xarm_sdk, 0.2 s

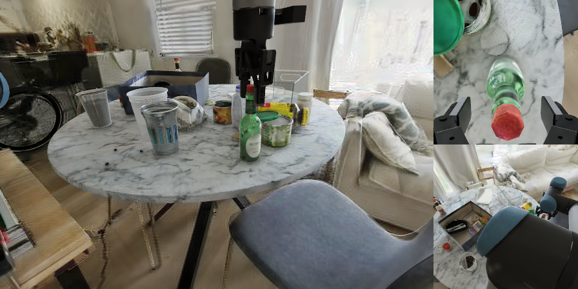R 500 -420 156, 0 0 -100, -58 -82 0, 62. Camera 105 -648 273, 68 57 -46, 62 -78 -5
arm.set_servo_cartesian([499.9, -420.0, 156.1, 179.8, -0.1, -35.2])
arm.set_gripper_position(620)

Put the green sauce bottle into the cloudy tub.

arm.set_gripper_position(222)
